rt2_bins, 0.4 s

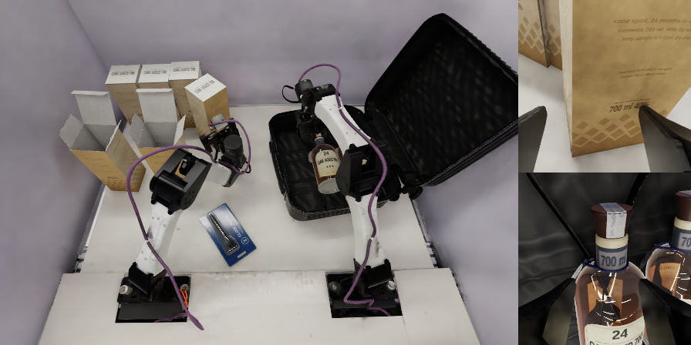R 497 -218 116, 38 -27 -88, 9 -94 33, 59. L 535 161 98, 84 54 2, 53 -83 14, 84. Camera -108 10 852, 52 -2 -85, -1 -100 1

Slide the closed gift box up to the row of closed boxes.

0 128 128 128 128 128 128 94 122 106 117 128 151 122 31
